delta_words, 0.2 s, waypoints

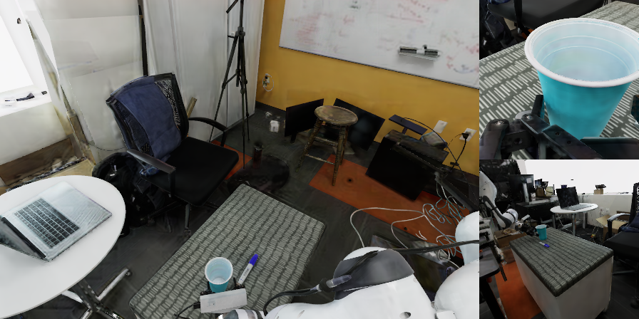R -11 895 416, -17 39 91, 98 0 18, 88. Camera 951, 4 62 78, 100 -6 0

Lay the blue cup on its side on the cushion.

R left 11 down 10 away 13 ccw 1 close 1
